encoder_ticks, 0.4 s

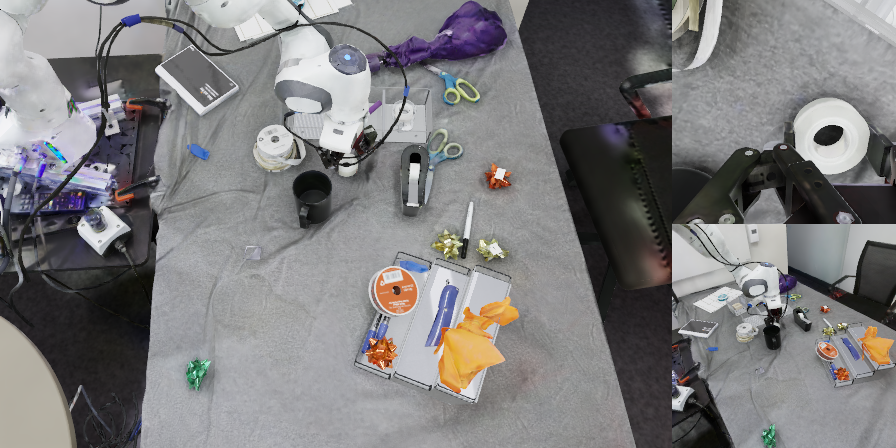R joints -2 43 -5 -106 6 150 55, 628 -76 19, 1 1 -100, 92 39 1, 53. Camera 561 -820 1161, 3 46 -89, 100 -6 0
2024,2539,1991,840,2116,3752,2672,53

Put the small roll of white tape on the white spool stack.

2029,2370,1992,724,2077,3699,2557,44
